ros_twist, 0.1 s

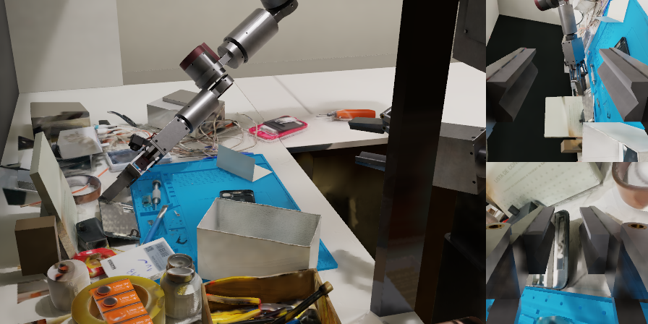R 714 -134 23, 75 55 -37, 24 -75 -62, 19. L 324 104 190, 48 -86 -16, -23 5 -97, 48. Camera 717 917 561, -22 -88 -42, -97 24 0

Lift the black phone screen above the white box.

right_twist: {linear: {x: 0.001, y: 0.007, z: -0.001}, angular: {x: 0.00, y: 0.00, z: 0.00}}
right_gripper: {position: 0.019}
left_twist: {linear: {x: 0.000, y: 0.000, z: 0.000}, angular: {x: 0.00, y: 0.00, z: 0.00}}
left_gripper: {position: 0.050}
